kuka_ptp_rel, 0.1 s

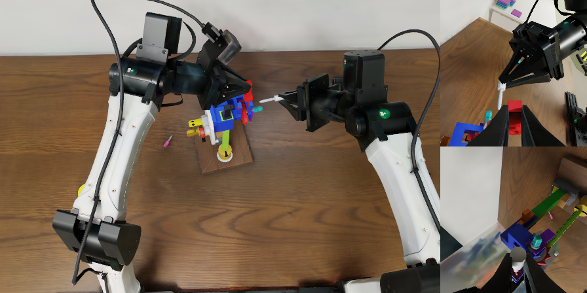R joints 7 92 89 -43 -34 86, 415 -107 299, 51 61 -60, -68 -15 -72, 11. L joints -16 113 123 -59 60 23, 405 -15 368, 9 -92 -38, -91 -23 34, 10. Camera 50 42 932, 38 -1 -93, -3 -100 0

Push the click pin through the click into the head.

R: GRIP(0.0)
L: PTP_REL {A1 -0.02, A2 0.01, A3 0.18, A4 -0.17, A5 -0.06, A6 0.05}
L: GRIP(0.0)
